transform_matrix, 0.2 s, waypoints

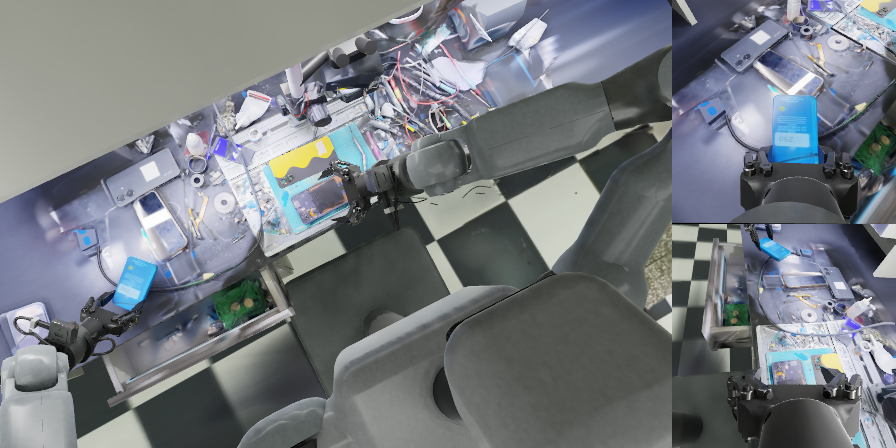R 361 20 160, 22 56 -80, 98 -14 17, 89. L 376 513 59, 35 -35 -87, -71 -71 0, 66. Camera 186 84 1144, 12 -6 -99, -44 -90 0
right matrix: 0.012 0.975 0.220 0.361 0.816 -0.137 0.562 0.020 0.579 0.173 -0.797 0.160; gripper: 0.089
left matrix: 0.613 -0.706 0.354 0.376 -0.614 -0.708 -0.348 0.513 0.497 -0.004 -0.868 0.059; gripper: 0.066

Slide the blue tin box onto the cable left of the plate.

left matrix: 0.618 -0.699 0.359 0.377 -0.608 -0.715 -0.346 0.524 0.499 -0.005 -0.867 0.055; gripper: 0.045
